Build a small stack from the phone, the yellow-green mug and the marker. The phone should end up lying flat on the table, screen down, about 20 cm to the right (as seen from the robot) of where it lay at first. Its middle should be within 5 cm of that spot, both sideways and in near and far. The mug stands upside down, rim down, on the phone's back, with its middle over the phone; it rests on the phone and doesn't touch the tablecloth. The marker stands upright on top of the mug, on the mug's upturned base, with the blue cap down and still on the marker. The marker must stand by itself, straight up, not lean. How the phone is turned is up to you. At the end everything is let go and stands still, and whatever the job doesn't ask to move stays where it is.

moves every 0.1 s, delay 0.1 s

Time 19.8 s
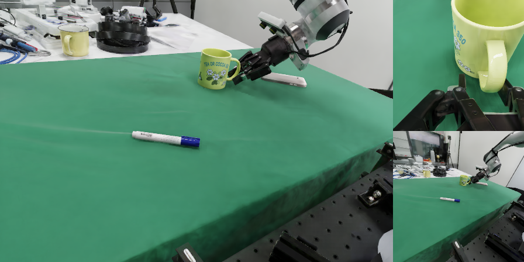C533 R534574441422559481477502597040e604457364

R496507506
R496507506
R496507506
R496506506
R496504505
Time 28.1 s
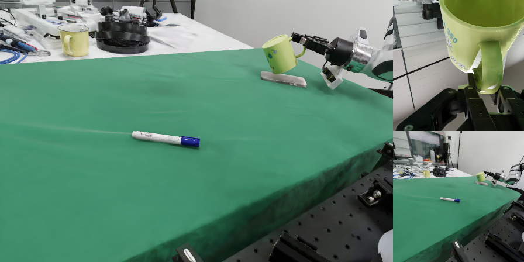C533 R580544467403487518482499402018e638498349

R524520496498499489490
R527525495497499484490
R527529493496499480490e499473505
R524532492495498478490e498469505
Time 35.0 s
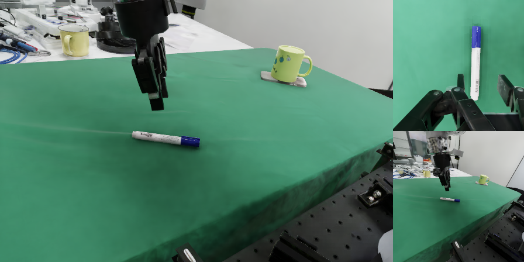C533 R491559360524597499496500400042e561417330

R498500498
hold
hold
hold
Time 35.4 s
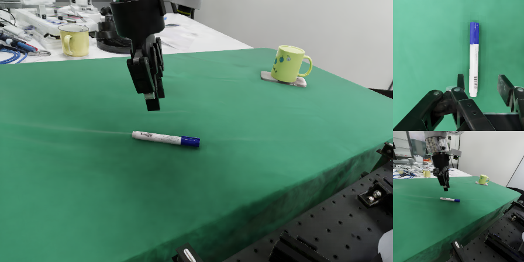C533 R490559359524597498496499400042e561418330

hold
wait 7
R502505500
R504511500
R507526499
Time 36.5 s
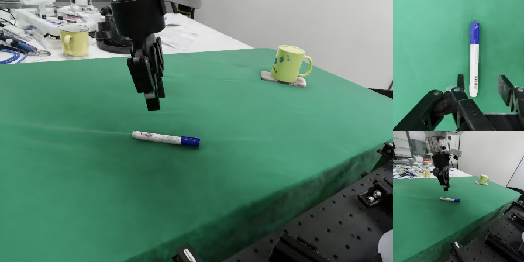C533 R490559360524597499496500400042e561418331

R510539498
R509548498
R507551496
R503543496
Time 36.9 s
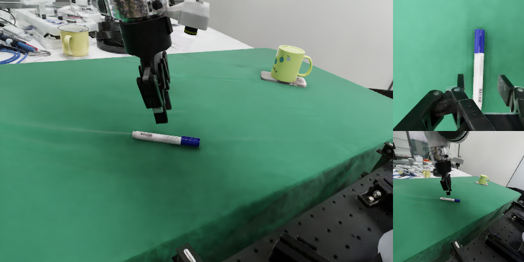C533 R494567360526597500497501400042e560421335

R500535496
R498524497
R496516499
R495509501
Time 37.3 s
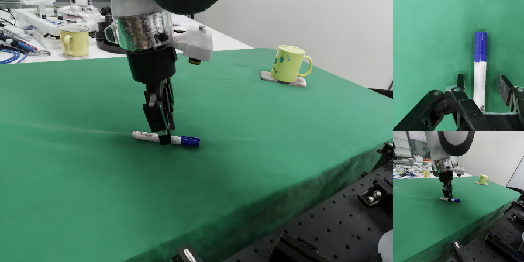C533 R496576359526597498496499400042e558426341

R494506501
R494505502
R494505502
R494505502
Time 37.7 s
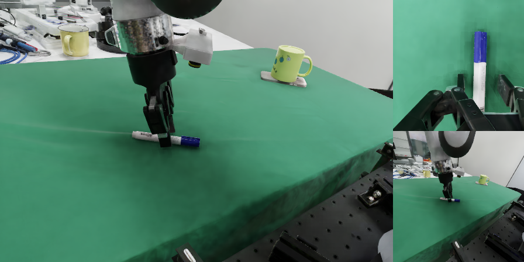C533 R496577359525597498496499400042e558426341

R496504501
R497503500
R498502500
hold
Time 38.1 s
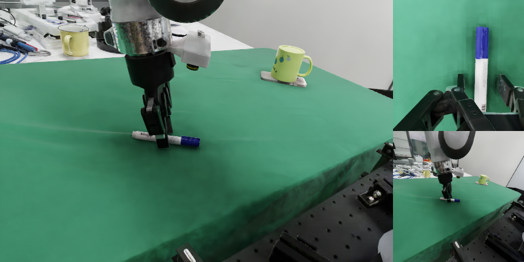C533 R495578359524597499496500400042e557427341

hold
hold
hold
hold
R501500500500501500460
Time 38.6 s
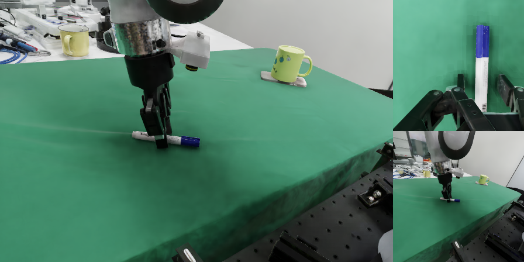C533 R495578359524597499496500400042e557427341

R501501500500501500460
R501501500500500500460
R500501500500500500469
R501496499500500500478
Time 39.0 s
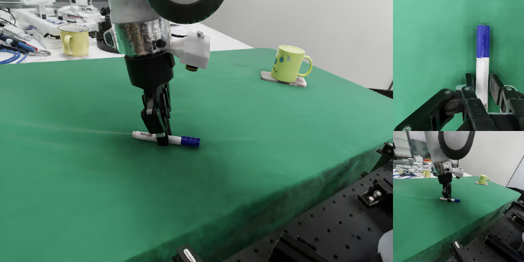C533 R495578359524597499495500400019e557427341

R502492499500500500486
R506483504501501502486
R510473510502501504486
R521459521504503508490
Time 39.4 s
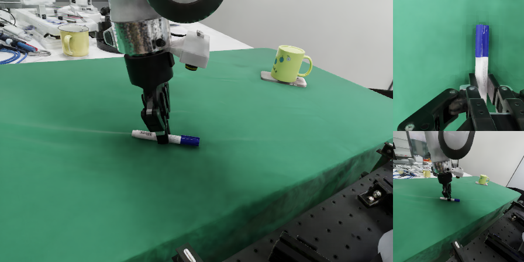C533 R494578360523597499495500400014e558426341

R532449529505503511490
R548443541507504515490
R560441550509504517490
R569444556510505516490
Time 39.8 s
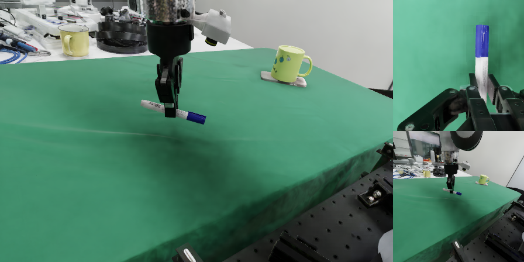C533 R498566371508600501489502401015e567419334

R574449559511506514490
R575454560511506512490
R573458560510506511490
R571463560509505510490
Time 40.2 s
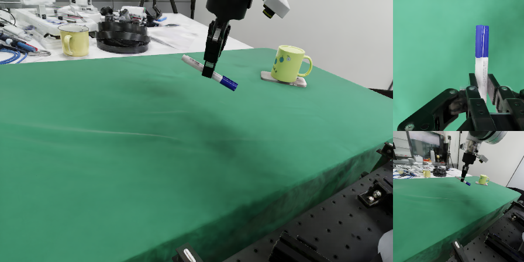C533 R515551391488599508479505402015e574410318

R568466561508505511490
R564469563508505513490
R561471567507506515490
R558474569507505519490
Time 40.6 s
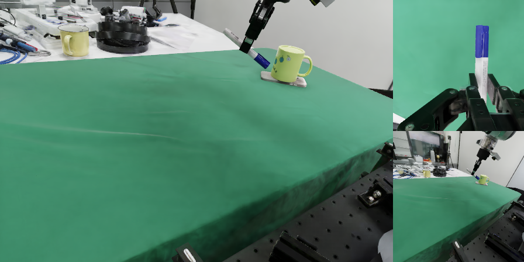C533 R536542411477596519469511406015e576408313

R555478570507505524490
R551482572508504530490e547516539
R550485574510503534490e557522545
R547488575513502538490
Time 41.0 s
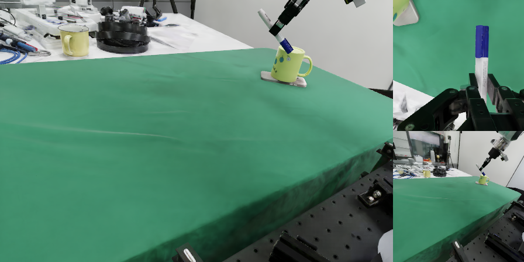C533 R556534431461588529459511410014e586410319

R545489576516502541490
R542490574518502543490
R541490573519502545490
R534491566519502541490
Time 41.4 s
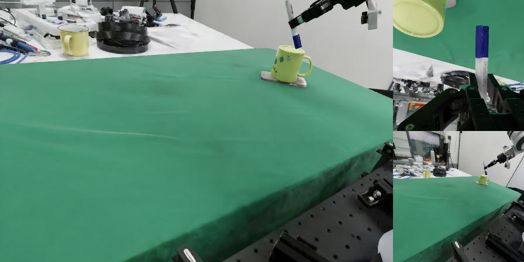C533 R571532449434564539452504412014e604420330

R529491559518502537490
R518491547515501528490
R511488538513501521490
R504486527510501514490
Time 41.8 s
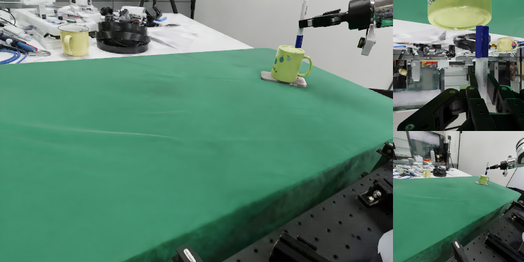C533 R581533462419535547449498414014e624436339

R499483518508500508490
R498482512507500505490
R497481509506500503490
R497482507506500503490
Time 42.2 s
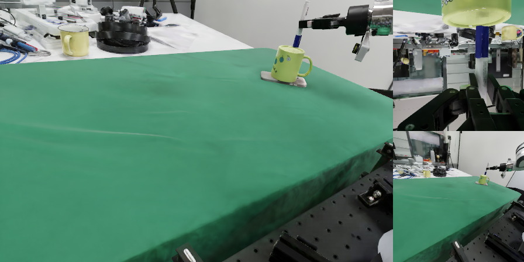C533 R582534466417528548449497414014e628443341

R496484506505500503490
R498488504504500502490
R499493502
R500497500
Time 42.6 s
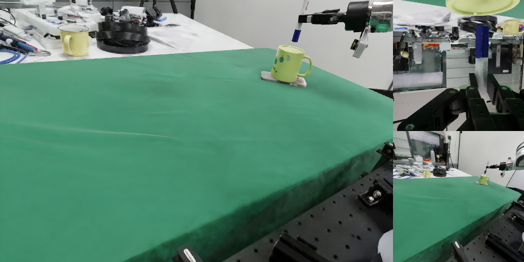C533 R581530468416524549449499414014e628443341

hold
hold
hold
hold
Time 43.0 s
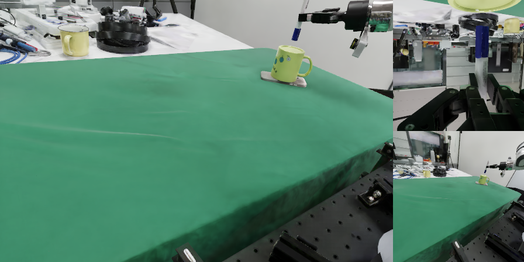C533 R581530468416523549449500414014e628443341

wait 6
R500503498
R500506498
R500512499
R500518499
R500521500
R500522501
R500519502
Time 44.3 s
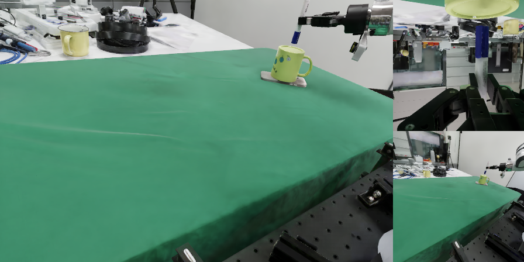C533 R582532467416523549449499414014e629444342

R500515503
R500510504
R500507505
R501506506
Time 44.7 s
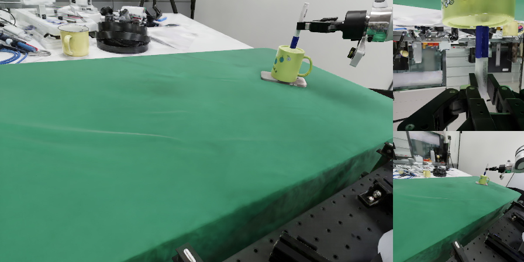C533 R581535466416522549449499414014e630445342

R501506506
R501506506
R500506506
R500506505
R500505503
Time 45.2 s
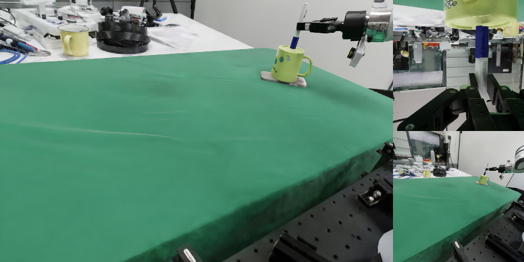C533 R582536467416523549449499414014e629446343

R500503501
R501502500
R501502499
R501502498
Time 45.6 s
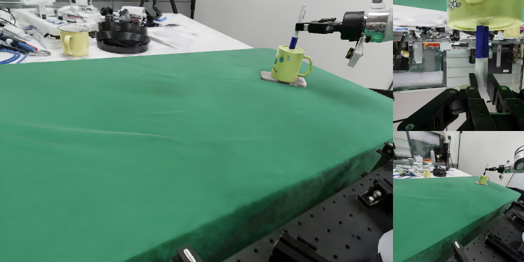C533 R581536468416523549449500414014e629447343

R501502498
R501502499
R501502499
R501502499
R501502499
R501502499
R501502499
R501501499499500500540
R501501499499500500540
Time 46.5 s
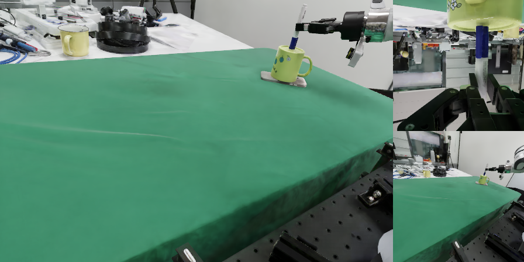C533 R581536468416523549450500414014e629447343

R501501499499501500540
R498497499500500501540
R498492499500500501540
R500490498501500501540
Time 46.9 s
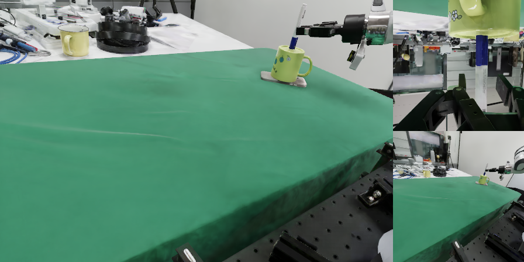C533 R583539467417525549449500414044e630447344

R506487494501500501537
R512483491501500501529
R522478484501500501521
R528473478501499501512
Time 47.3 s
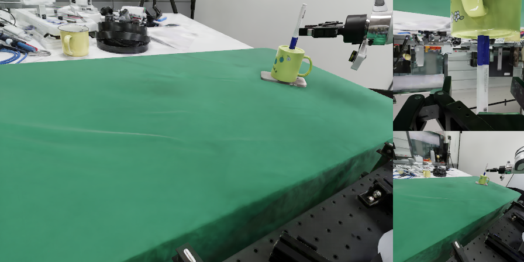C533 R585538467417525550448500414076e630447343

R531471474
R530472471
R522476474
R514480477
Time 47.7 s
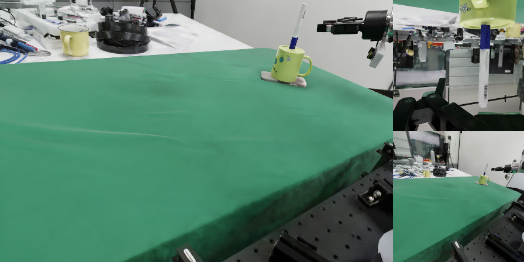C533 R595533464417523551448501415084e633444338

R504485482
R498489486
R495491488
R495491489
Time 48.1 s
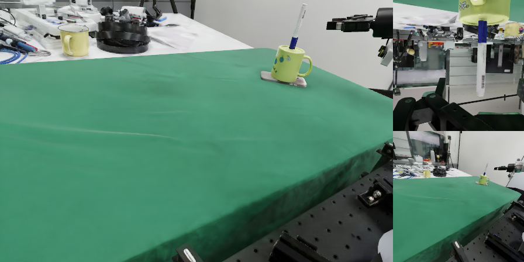C533 R598531461417523551448501415084e633442336

R495491490
R496490490
R497491492
R499493494
